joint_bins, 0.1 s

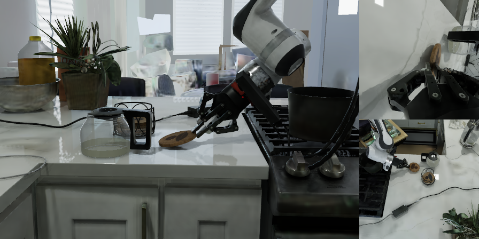R joints -15 24 -3 -107 65 125 -29, 682 -62 37, 40 63 -67, 36 56 74, 9. Camera -112 653 295, 75 -62 -21, -64 -77 1

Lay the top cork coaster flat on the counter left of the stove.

128 123 127 127 124 126 132 82
